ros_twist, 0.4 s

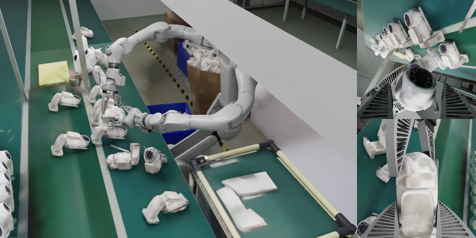R 438 -63 271, 25 45 -86, 86 30 41, 80. L 409 8 282, 45 -84 -30, 72 54 -43, 103. Base. Camera 613 1499 1268, -29 -77 -56, -94 35 0

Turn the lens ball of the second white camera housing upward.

right_twist: {linear: {x: 0.000, y: 0.000, z: 0.000}, angular: {x: 0.00, y: 0.00, z: 0.00}}
right_gripper: {position: 0.039}
left_twist: {linear: {x: 0.002, y: -0.001, z: 0.002}, angular: {x: 0.00, y: -0.01, z: 0.00}}
left_gripper: {position: 0.091}
cmd_vel: {linear: {x: 0.000, y: 0.000}, angular: {z: 0.000}}
